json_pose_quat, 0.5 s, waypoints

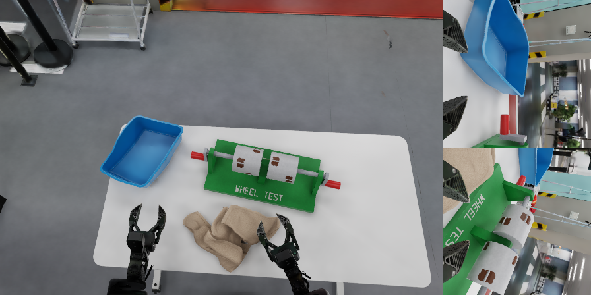R 424 -137 122, 93 29 -24, 35 -91 24, 56. L 483 280 96, 97 -5 -24, -6 -100 -4, 61. Camera 79 2 1354, 45 2 -89, -1 -100 -2
{"right": {"position": [0.424, -0.137, 0.122], "rotation": [0.017, -0.757, -0.214, -0.617], "gripper": 0.056}, "left": {"position": [0.483, 0.280, 0.096], "rotation": [0.002, 0.787, -0.035, 0.616], "gripper": 0.061}}

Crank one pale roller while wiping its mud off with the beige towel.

{"right": {"position": [0.423, -0.082, 0.152], "rotation": [0.057, -0.712, -0.484, -0.505], "gripper": 0.054}, "left": {"position": [0.524, 0.226, 0.112], "rotation": [-0.042, 0.778, -0.308, 0.545], "gripper": 0.060}}
